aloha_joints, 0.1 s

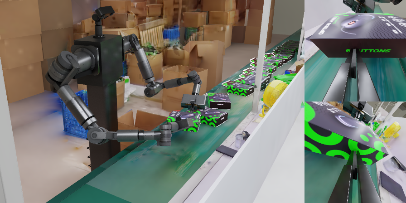R joints 138 -79 -118 -51 93 72 -107, 550 -39 127, 11 92 -37, 90 7 43, 0. L joints -113 -90 99 -87 -64 87 66, 537 150 124, 7 -89 -44, -100 -8 0, 0. Camera 951 -1672 888, -33 88 -34, 94 35 0
[-1.973, -1.574, 1.726, -1.517, -1.124, 1.512, 1.156, 0.00, 2.410, -1.385, -2.051, -0.899, 1.621, 1.259, -1.859, 0.00]

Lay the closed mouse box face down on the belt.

[-1.946, -1.600, 1.715, -1.520, -1.144, 1.490, 1.185, 0.00, 2.390, -1.369, -2.032, -0.885, 1.665, 1.291, -1.903, 0.00]
